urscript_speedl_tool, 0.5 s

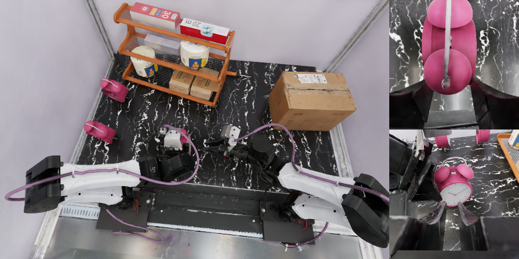R 54 708 296, -93 12 35, 35 -4 94, 16. L -47 788 291, 20 61 77, 98 -17 -12, 57. Camera 882, 1 89 45, 100 -1 0

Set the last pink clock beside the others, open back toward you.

speedl(in_tool([0.006, 0.040, -0.013, -0.14, -0.12, 0.06]), a=5) # right
rq_move(209) # right
speedl(in_tool([0.049, -0.084, 0.043, 0.38, 0.09, -0.27]), a=5) # left
rq_move(208) # left
